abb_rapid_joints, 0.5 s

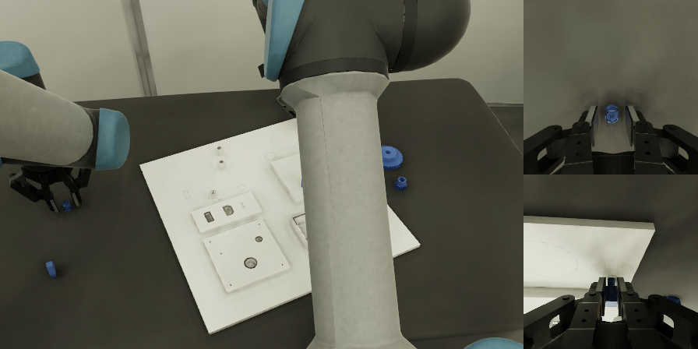R joints -184 -37 59 -70 -106 -17, 619 -229 32, -67 -24 -71, 34 -94 0, 11. L joints -194 -73 122 -139 -90 -29, 500 261 27, 0 0 -100, 25 -97 0, 27. Camera -127 22 700, 68 -13 -72, -17 -98 1
T_ROB_R: MoveAbsJ [-184.0,-37.4,59.4,-69.6,-106.5,-17.1], vmax, fine, tool0;
T_ROB_R: g_MoveTo 11.0;
T_ROB_L: MoveAbsJ [-194.1,-73.0,122.1,-139.2,-89.9,-28.8], vmax, fine, tool0;
T_ROB_L: g_MoveTo 27.0;

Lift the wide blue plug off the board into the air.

T_ROB_R: MoveAbsJ [-184.0,-39.1,58.3,-66.1,-104.4,-14.9], vmax, fine, tool0;
T_ROB_R: g_MoveTo 0.3;
T_ROB_L: MoveAbsJ [-194.7,-77.6,121.7,-135.9,-91.0,-25.3], vmax, fine, tool0;
